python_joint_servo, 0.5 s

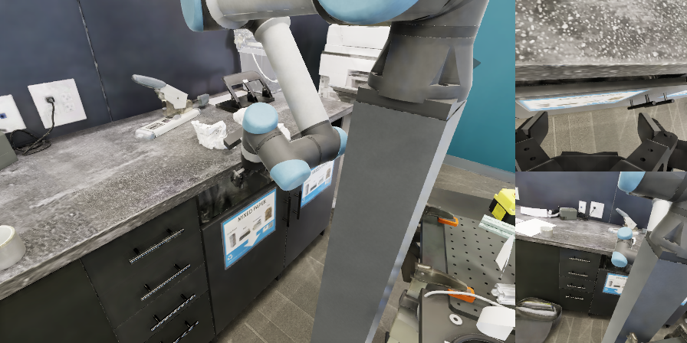R joints -192 5 126 -250 -104 -10, 378 0 -37, 41 -33 -85, -15 -94 29, 85. Camera -123 526 422, 57 -63 -52, -74 -67 0
arm.servo_j([-3.342, 0.089, 2.197, -4.355, -1.815, -0.177])
arm.gripper.move(0.085)

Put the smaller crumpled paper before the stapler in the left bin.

arm.servo_j([-3.734, -0.249, 2.426, -4.086, -1.279, -0.816])
